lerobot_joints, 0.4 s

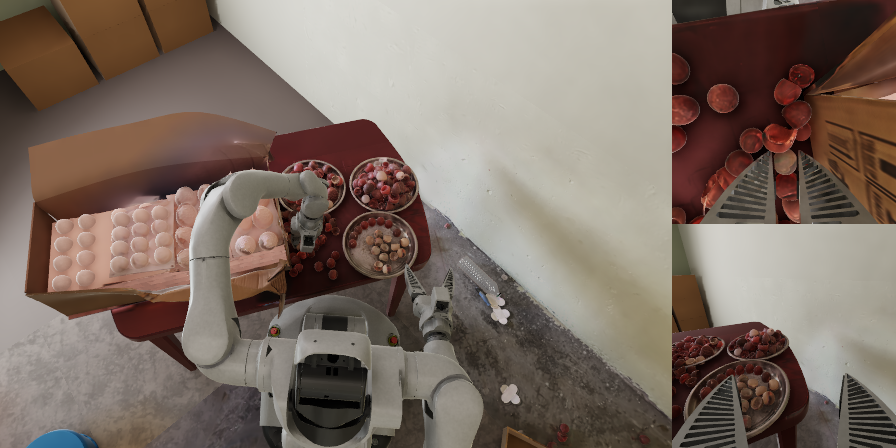R joints -142 5 9 -166 5 -24 6, 360 -268 202, 94 -2 -35, -3 -100 0, 119. L joints -39 10 146 -81 -6 -26 -49, 500 138 31, 2 19 -98, -8 98 19, 26. Camera -152 -1 1328, 50 1 -87, 7 -100 2
{"right_j1.pos": -142.2, "right_j2.pos": 4.9, "right_j3.pos": 8.7, "right_j4.pos": -165.7, "right_j5.pos": 5.1, "right_j6.pos": -23.8, "right_j7.pos": 6.1, "right_grip.pos": 99, "left_j1.pos": -39.2, "left_j2.pos": 10.5, "left_j3.pos": 145.6, "left_j4.pos": -81.0, "left_j5.pos": -5.6, "left_j6.pos": -26.0, "left_j7.pos": -49.3, "left_grip.pos": 21}

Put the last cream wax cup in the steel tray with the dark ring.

{"right_j1.pos": -142.2, "right_j2.pos": 4.9, "right_j3.pos": 8.7, "right_j4.pos": -165.7, "right_j5.pos": 5.1, "right_j6.pos": -23.8, "right_j7.pos": 6.1, "right_grip.pos": 99, "left_j1.pos": -46.6, "left_j2.pos": 15.2, "left_j3.pos": 145.1, "left_j4.pos": -87.3, "left_j5.pos": -8.7, "left_j6.pos": -26.5, "left_j7.pos": -49.7, "left_grip.pos": 18}
